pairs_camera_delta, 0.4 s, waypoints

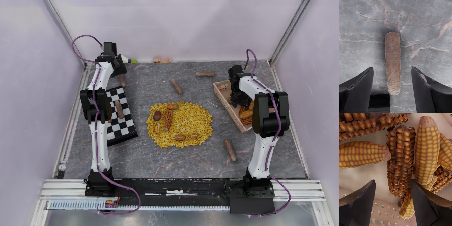R 369 -32 1055, 45 27 85, 82 25 -52, 51. L -288 -225 1172, -10 -11 99, 94 -34 6, 51. Camera 959, -4 -49 -87

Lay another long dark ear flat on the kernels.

R: position x=+2 y=+11 z=+8 rotation rx=-2.5 ry=-0.7 rz=+1.1 grip=-2 | L: position x=+0 y=+0 z=+0 grip=+1
